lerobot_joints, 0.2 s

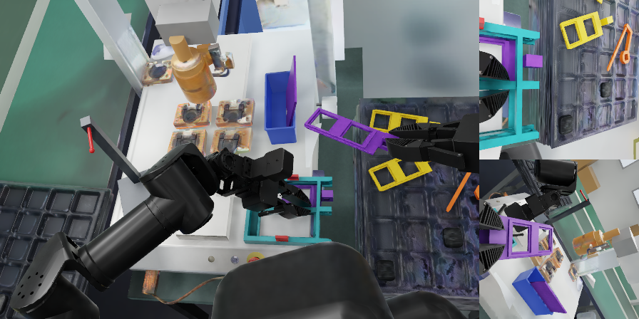R joints -43 -126 59 -144 -104 0 29, 342 -236 277, 54 75 -39, 67 -66 -35, 16. L joints -65 30 -78 -101 23 34 -57, 381 -77 38, -23 -60 -77, -93 36 -1, 11. Camera -1 -9 967, 50 3 -86, -25 -95 -18
{"right_j1.pos": -43.2, "right_j2.pos": -126.1, "right_j3.pos": 59.1, "right_j4.pos": -143.6, "right_j5.pos": -104.1, "right_j6.pos": 0.4, "right_j7.pos": 29.5, "right_grip.pos": 17, "left_j1.pos": -65.0, "left_j2.pos": 30.2, "left_j3.pos": -78.4, "left_j4.pos": -100.7, "left_j5.pos": 23.0, "left_j6.pos": 34.4, "left_j7.pos": -56.9, "left_grip.pos": 11}

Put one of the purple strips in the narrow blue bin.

{"right_j1.pos": -40.0, "right_j2.pos": -118.7, "right_j3.pos": 48.3, "right_j4.pos": -145.6, "right_j5.pos": -123.5, "right_j6.pos": 5.8, "right_j7.pos": 11.5, "right_grip.pos": 0, "left_j1.pos": -65.1, "left_j2.pos": 30.3, "left_j3.pos": -78.4, "left_j4.pos": -100.8, "left_j5.pos": 22.8, "left_j6.pos": 34.7, "left_j7.pos": -56.5, "left_grip.pos": 0}
